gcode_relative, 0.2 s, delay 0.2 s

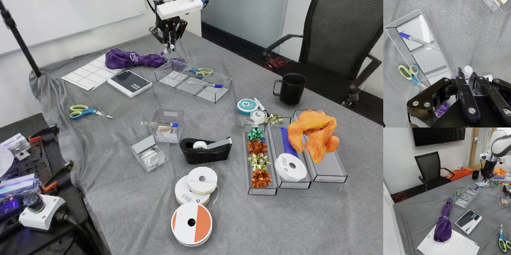R 656 3 231, 2 8 -100, -99 12 -1, 15. Camera 259 -741 612, 38 63 -67, 82 -57 -7

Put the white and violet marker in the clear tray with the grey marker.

G91 G1 X22.0 Y25.6 Z-29.5 A0.6 B-0.4 C7.3 S0.2
